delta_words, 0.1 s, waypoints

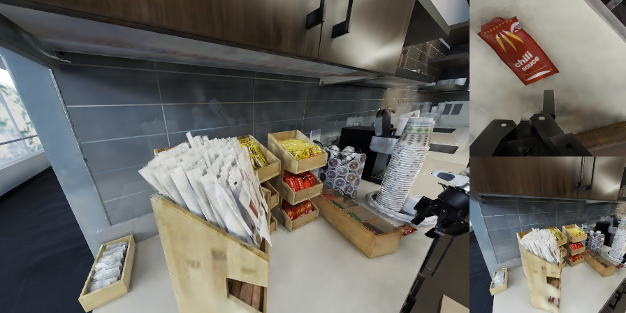R 647 429 411, -37 92 12, -28 1 -96, 56. Camera 494, -1 32 95, 100 4 0

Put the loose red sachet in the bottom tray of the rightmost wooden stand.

R left 8 away 1 tipnear 1 cw 20 open 1
